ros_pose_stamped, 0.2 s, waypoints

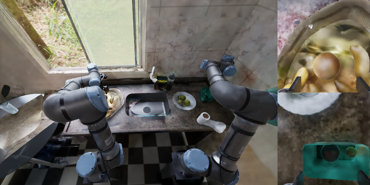R 573 -681 272, -15 2 -99, 98 -14 -15, 88. L 597 350 236, 0 0 -100, -26 -97 0, 88. Camera -100 15 1060, 64 -2 -77, -3 -100 -1
right_pose: {position: {x: 0.5731, y: -0.6814, z: 0.2715}, orientation: {x: -0.754, y: -0.653, z: 0.050, w: 0.054}}
right_gripper: {position: 0.0875}
left_pose: {position: {x: 0.5967, y: 0.3497, z: 0.2364}, orientation: {x: -0.992, y: 0.129, z: 0.000, w: 0.000}}
left_gripper: {position: 0.0876}

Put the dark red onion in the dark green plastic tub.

finished: true
